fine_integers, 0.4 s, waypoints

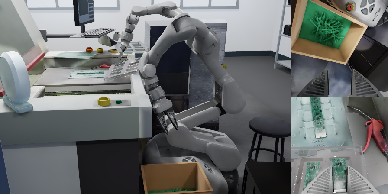R 486 -422 90, 31 -16 -94, -19 -98 11, 29. L 224 411 -96, -37 27 -89, -88 -41 23, 50. Camera 501 1786 599, -9 -93 -34, -100 10 0
48572,-42173,9039,29519,-2559,4914,2883,22445,41071,-9593,-25153,16876,7316,4972

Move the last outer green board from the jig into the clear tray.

48222,-42359,7564,29434,-2659,4734,1863,22471,41082,-9639,-25154,16897,7352,4976
